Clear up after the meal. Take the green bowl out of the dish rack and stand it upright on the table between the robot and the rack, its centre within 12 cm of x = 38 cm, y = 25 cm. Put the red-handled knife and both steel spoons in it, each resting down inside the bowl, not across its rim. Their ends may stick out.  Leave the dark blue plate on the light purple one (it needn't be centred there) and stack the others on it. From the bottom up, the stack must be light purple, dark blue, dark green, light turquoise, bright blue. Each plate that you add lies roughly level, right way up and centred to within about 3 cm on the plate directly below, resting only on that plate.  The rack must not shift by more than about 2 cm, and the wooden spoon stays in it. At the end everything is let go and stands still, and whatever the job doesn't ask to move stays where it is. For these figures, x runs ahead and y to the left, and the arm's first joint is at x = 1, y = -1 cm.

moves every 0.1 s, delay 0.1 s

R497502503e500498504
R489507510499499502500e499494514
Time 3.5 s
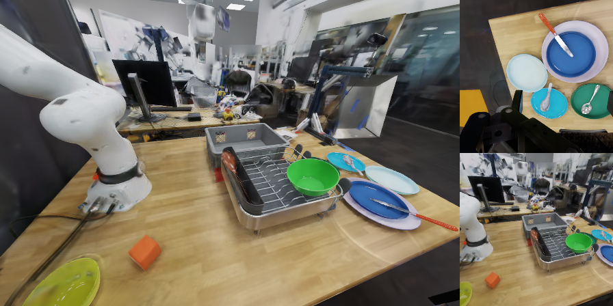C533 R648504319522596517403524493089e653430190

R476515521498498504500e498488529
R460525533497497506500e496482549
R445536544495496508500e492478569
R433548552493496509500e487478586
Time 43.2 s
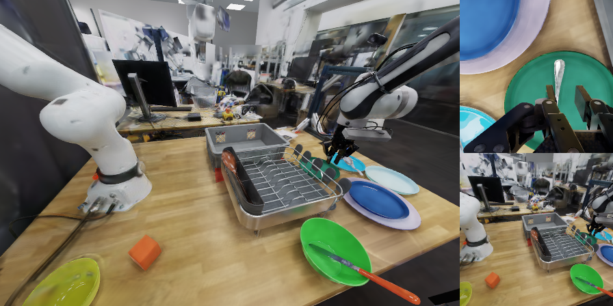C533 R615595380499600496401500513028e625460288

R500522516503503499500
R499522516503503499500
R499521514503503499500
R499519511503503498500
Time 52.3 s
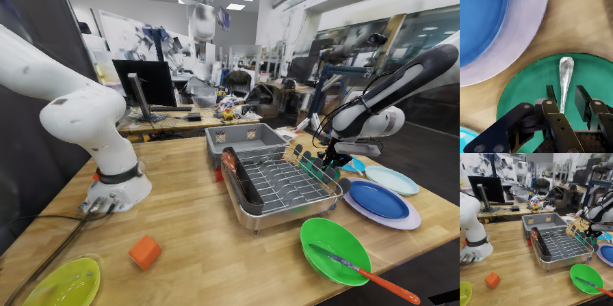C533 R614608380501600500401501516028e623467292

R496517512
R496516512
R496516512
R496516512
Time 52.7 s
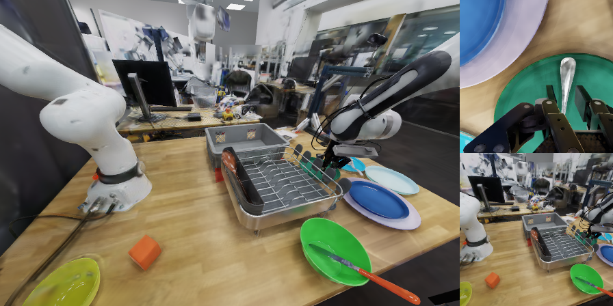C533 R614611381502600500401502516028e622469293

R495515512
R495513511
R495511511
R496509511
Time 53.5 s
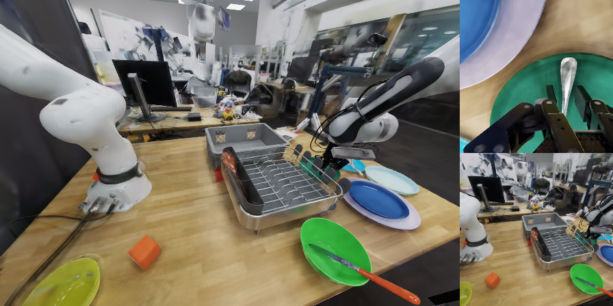C533 R614613382501600500401501516028e622471294

R498506506
R498503504
R499501501
hold
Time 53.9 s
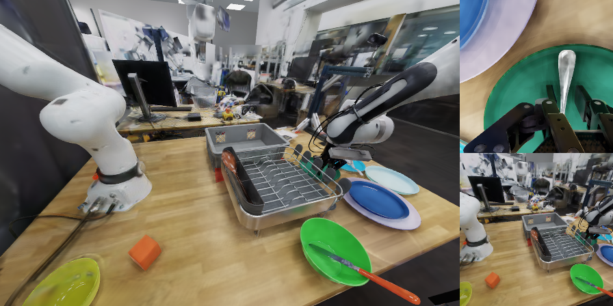C533 R613615384500600501401500517028e623474295

R500498498
R500498498
R500498497
R500498497
R500498497
R500498497
R500498497
R500498497
R500498497499500500473
R500498497499500500473
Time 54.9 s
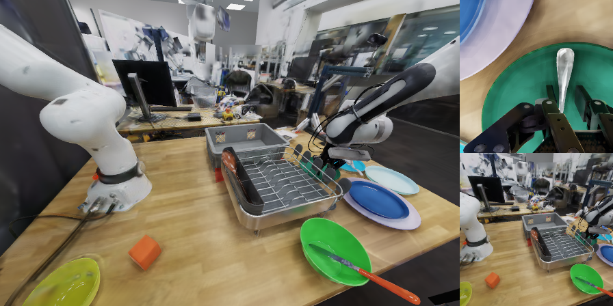C533 R613616384500600501401500517026e623474295

R500498498500500500476
R500498499500500500485
R500498499500500500491
R500498499500500500491
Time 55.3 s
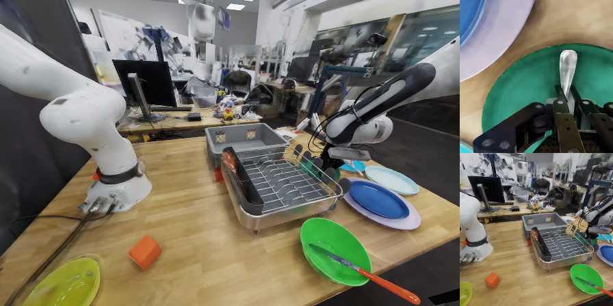C533 R613615384500600500401500517009e623474295

R501498499500500500491
R501499498
R501499498
hold
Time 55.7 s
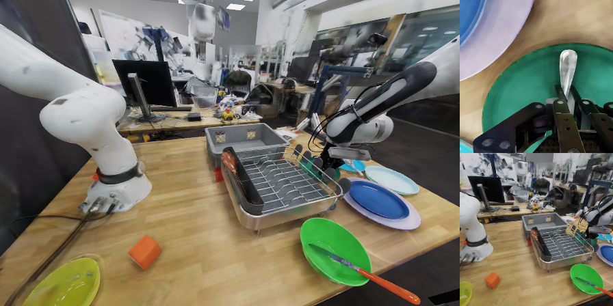C533 R613615384500600500401500517009e623474295

hold
R500488499
R500475499
R500457496
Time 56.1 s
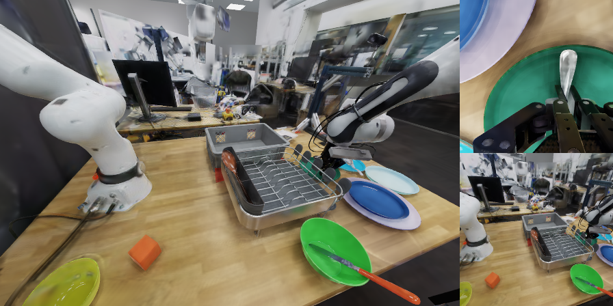C533 R613614384500600500401500517009e623472294

R501443492
R502444489
R503450485
R504468487
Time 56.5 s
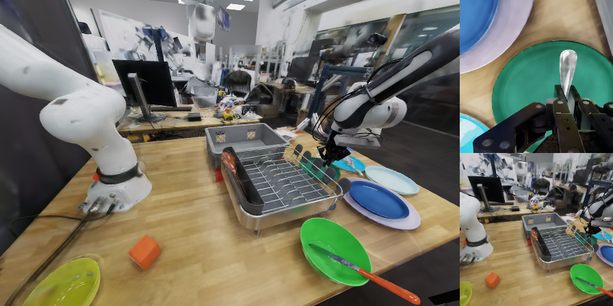C533 R612600383499600500401498517009e624463290

R505485490
R505496495
R505502498
R505503501
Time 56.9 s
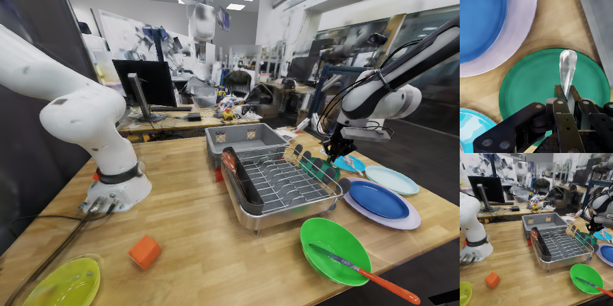C533 R612593379498600500401498517009e625457286

R504501503
R503501504
R501501504
R500501504
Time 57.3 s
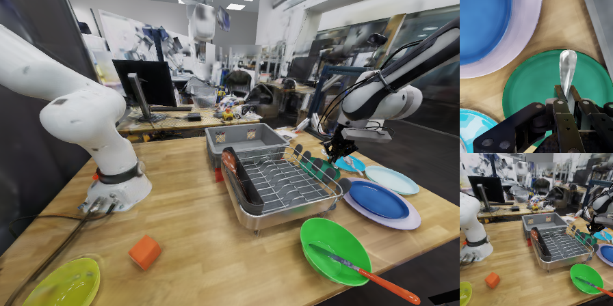C533 R613593379500600500401500517009e625457286

R500501504
R500501504
R500501504
R499501504
R499501503
R499502503
R499502503
R500502502
R500502502
R500502501
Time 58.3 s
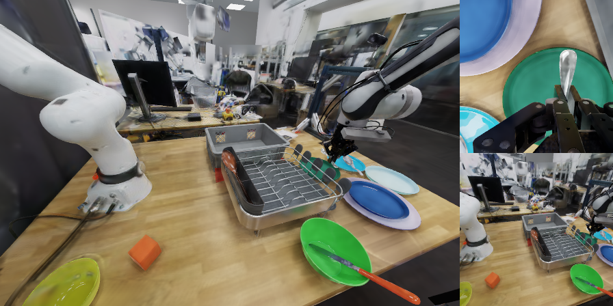C533 R613593380500600500401500517009e625457286

hold
hold
hold
hold
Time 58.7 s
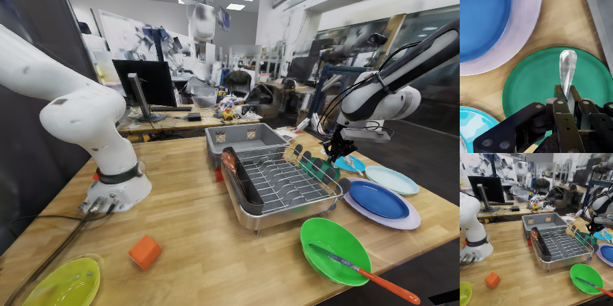C533 R613594380500600500401500517009e625457286

hold
R501498485497498499491
R503497470495495499491
R505495455492493498491
R506492443490492498491
R506487437489491499491
R505484448491492500491
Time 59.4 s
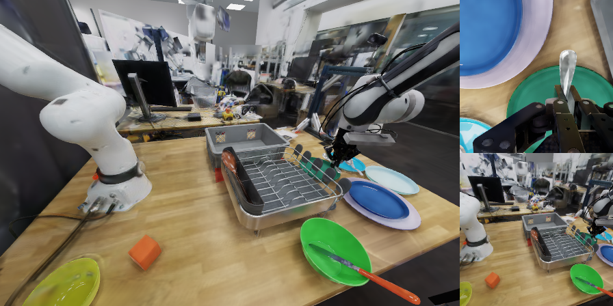C533 R614596372503600495401504512009e624456285

R506482447491492500491
R507481444490491500491
R507481438489490500491
R505483449491492500491
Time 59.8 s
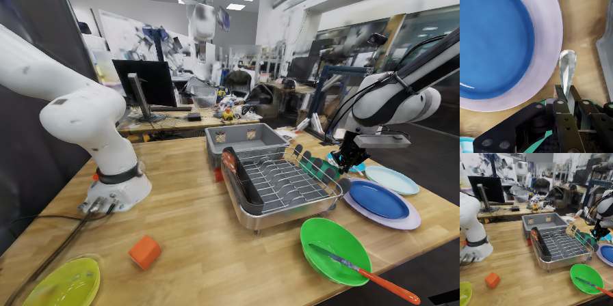C533 R615594361505599489400506506009e625451281

R504482447492492500491
R504482444491491500491
R505481438490490500491
R504482449491492500491
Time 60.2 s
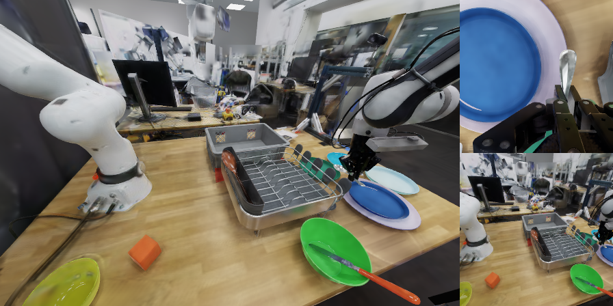C533 R616592349508598482400508499009e626446277

R503480448491492500491
R501479446491492500491
R501479440490491500491
R500481451492492501491
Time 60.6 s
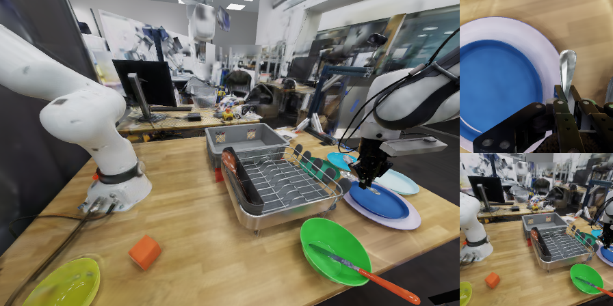C533 R617590338511596476401510492009e627442272

R497480449491492501491
R496479447490491501491
R494478442489490500491
R495480453492492500491
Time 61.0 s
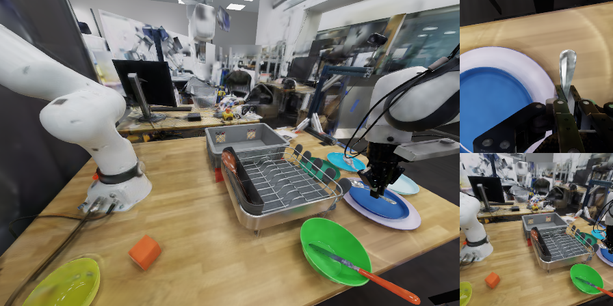C533 R616588326514594469402510485009e628439268

R491479453492492500491
R489479451491492500491
R486478446490491500491
R489481456492493500491
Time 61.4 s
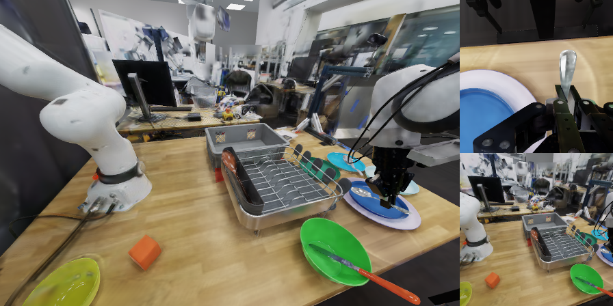C533 R612585315518591464403510478009e628436263

R485481458492493500491
R482481457492493499491
R477481454490492499491
R482483462492494499491
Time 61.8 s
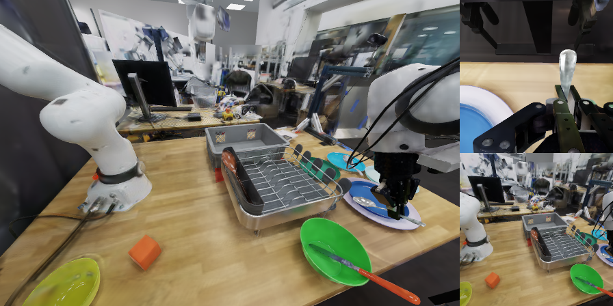C533 R607582305522589459405509470009e627435260

R477485464492494499491
R472485465491495499491
R466485463490494499491
R471487471492496500491
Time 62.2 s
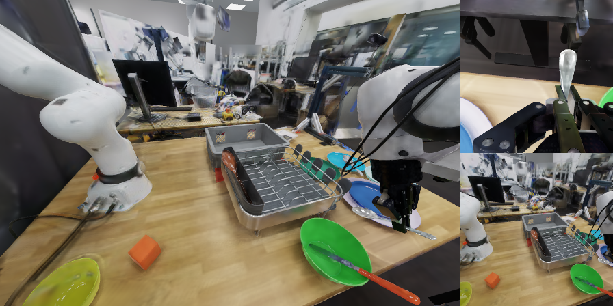C533 R600581296527585455408509462009e624434258

R467491474491496499491
R464495475490495499491
R458498474488495498491
R466499479490496498491
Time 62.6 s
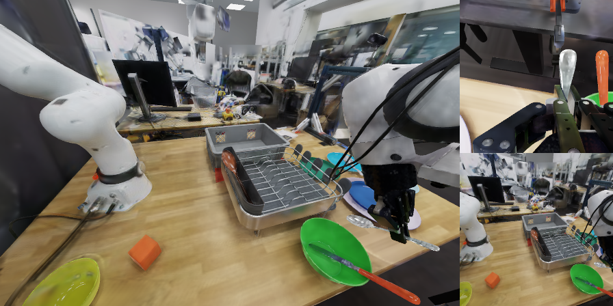C533 R590579290531583453411507455009e621436258

R465504480489496498491
R463507481489495498491
R458510481488495498491
R459516482487494498491
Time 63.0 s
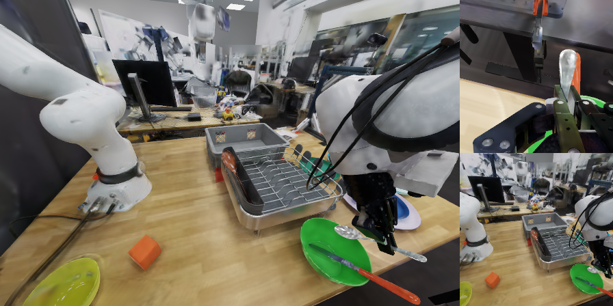C533 R580581286535579449414506449009e614441261

R463520484488495498491
R472519488489496498491
R481519491490498498491
R488516493492499499491
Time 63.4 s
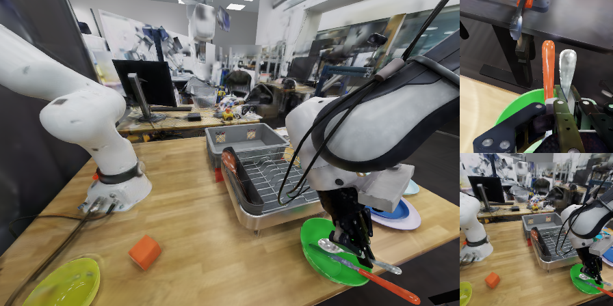C533 R571588283540574446418504443009e606449266

R492513494493499500491
R494509494493499500491
R495505494494498500491
R495500494494498501491
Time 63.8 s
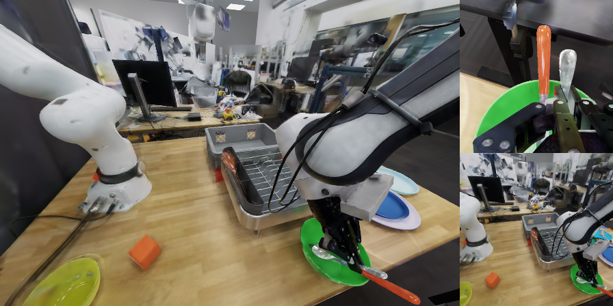C533 R570594283542572445418504443009e603455270

R496499493495499501491
R497500493495499501491
R498501493495499501491
R498503493495499501491
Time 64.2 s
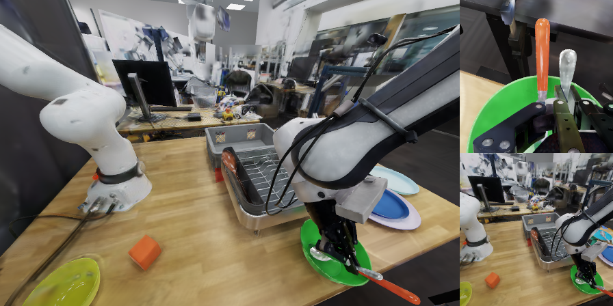C533 R569596283542572444418503443009e602457271

R498501494495499501491
R498499494496499501491
R498497494496499501491
R498496493496499501491
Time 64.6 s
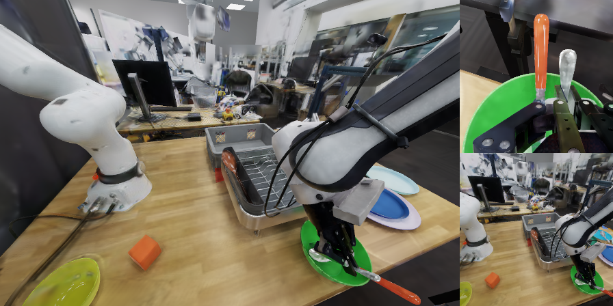C533 R569598283542571444418503443009e601458271

R499496493496499501491
R499496493496499501491
R499495494496499501491
R498496495497500501491
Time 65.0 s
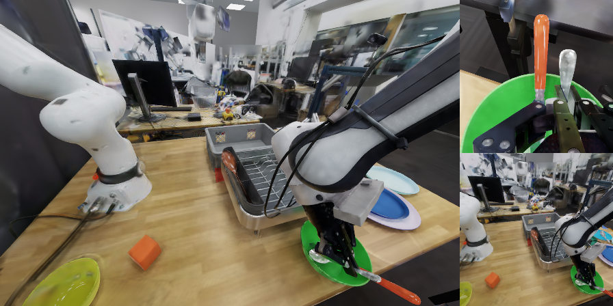C533 R569598282543571443419502442009e601458271

R498496497
R498498498
hold
hold
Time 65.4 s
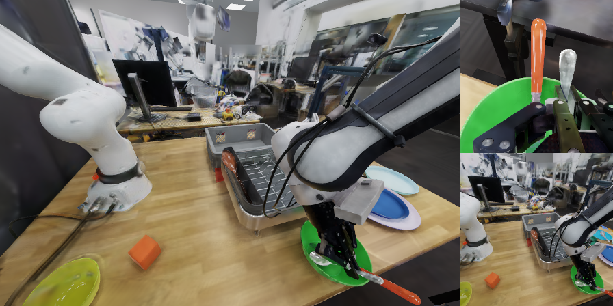C533 R569597281542570442419500442009e601458271

hold
hold
R500499500500500500518
R500499500500500500518
R500499500500500500518
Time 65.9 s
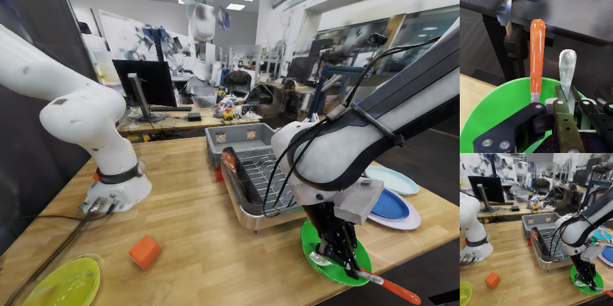C533 R568597281542569442419500442014e601458271

R501500500500500500509
R501500500
hold
hold
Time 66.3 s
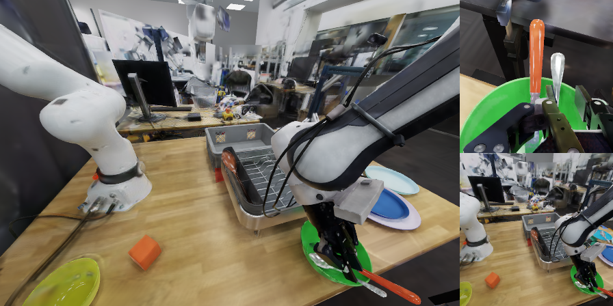C533 R568597281542569442419500442028e601458271

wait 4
R498488504
R495476509501501500500
R498466517504503501500
R503459524506505502500
R515461530508506502500
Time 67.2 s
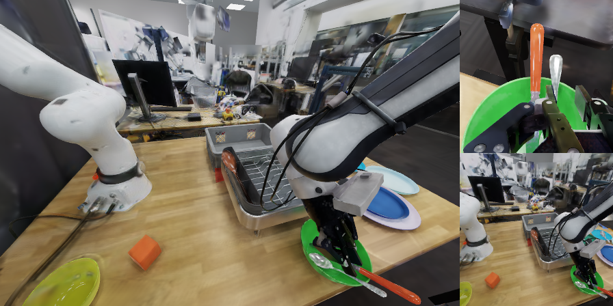C533 R567592283541570442418500442028e602456271

R525465532508508502500
R532472531508508501500
R537479531508507501500
R539485531509506501500
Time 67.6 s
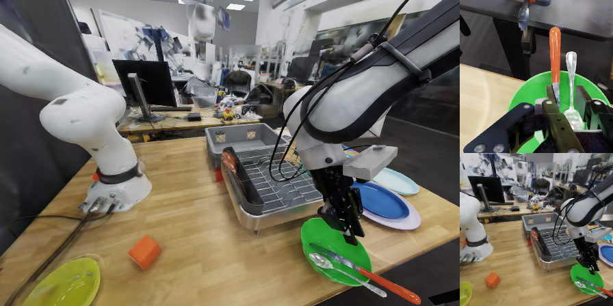C533 R572582294535575444414502449028e608450269

R540489532510505502500
R531494524509503502500
R531497525509503502500
R532499527510503502500
